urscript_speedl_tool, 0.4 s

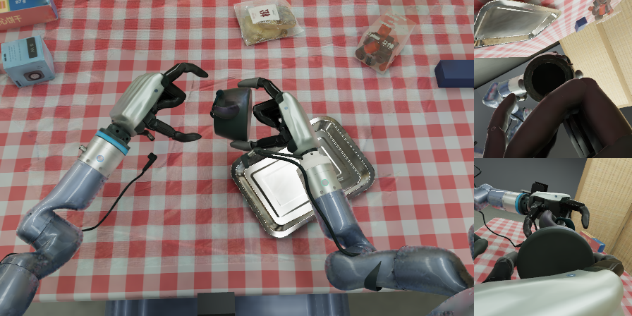R 14 694 416, -99 7 13, 10 -26 96, 91, tips 2 78 136, -9 158 143, -16 91 88, -32 91 75, -50 89 66. L -57 675 425, 98 18 -3, 11 -44 89, 93, tips 14 73 134, 26 152 140, 27 87 81, 43 82 71, 59 85 60. Camera 862, 1 90 44, 100 -1 0

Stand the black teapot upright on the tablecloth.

speedl(in_tool([0.000, -0.002, 0.000, 0.00, 0.00, 0.00]), a=5) # right
rq_move(131) # right
set_thumb([0.000, 0.000, 0.000]) # right
set_index([0.000, 0.000, 0.000]) # right
set_middle([0.000, 0.000, 0.000]) # right
set_ring([0.000, 0.000, 0.000]) # right
set_little([0.000, 0.000, 0.000]) # right
speedl(in_tool([0.000, 0.001, -0.001, 0.00, 0.01, 0.00]), a=5) # left
rq_move(4) # left
set_thumb([0.000, 0.000, 0.000]) # left
set_index([0.000, 0.000, 0.000]) # left
set_middle([0.000, 0.000, 0.000]) # left
set_ring([0.000, 0.000, 0.000]) # left
set_little([0.000, 0.000, 0.000]) # left
